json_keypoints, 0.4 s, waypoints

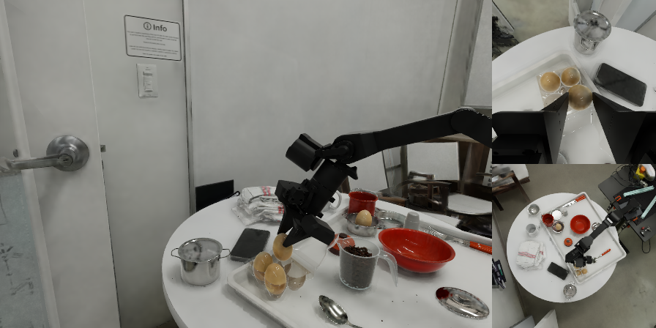R 568 223 103, 32 43 -85, 88 -46 10, 34. Camera 175 659 419, 75 -61 -25, -63 -78 2
{"arm": {"points": [529.3, 171.6, 204.8, 543.9, 235.4, 100.6, 591.5, 210.3, 106.0]}}

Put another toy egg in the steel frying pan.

{"arm": {"points": [516.7, 178.1, 259.6, 534.0, 240.7, 155.8, 576.7, 218.2, 160.7]}}
